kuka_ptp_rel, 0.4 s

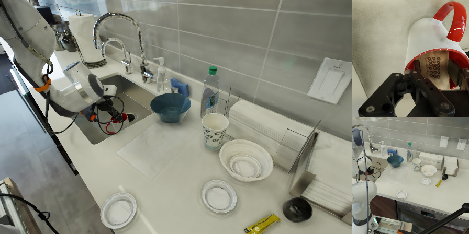R joints 34 38 -12 -122 -43 173 74, 556 250 -76, 33 -6 -94, 10 99 -3, 46. Camera 221 -464 497, 57 54 -62, 66 -75 -4

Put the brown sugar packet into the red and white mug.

PTP_REL {A1 -0.30, A2 -0.08, A3 0.27, A4 -0.03, A5 0.33, A6 -0.09, A7 -0.69}
GRIP(59.5)
